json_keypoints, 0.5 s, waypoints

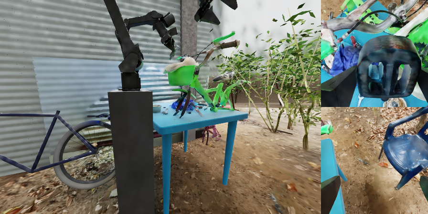R 340 -284 458, 74 -16 -65, -22 -98 -1, 86. L 316 108 450, 53 -17 -83, -55 -81 -19, 59. Camera -13 -641 205, 29 94 -19, 96 -29 0
{"right": {"points": [251.5, -264.6, 536.4, 351.7, -232.3, 458.2, 328.7, -335.5, 457.7]}, "left": {"points": [251.6, 129.0, 549.7, 293.7, 76.0, 443.0, 337.5, 140.6, 457.7]}}

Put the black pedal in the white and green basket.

{"right": {"points": [251.5, -264.7, 536.5, 351.8, -232.5, 458.3, 328.7, -335.8, 457.8]}, "left": {"points": [255.4, 93.7, 561.2, 305.4, 51.7, 458.7, 327.9, 82.8, 464.3]}}
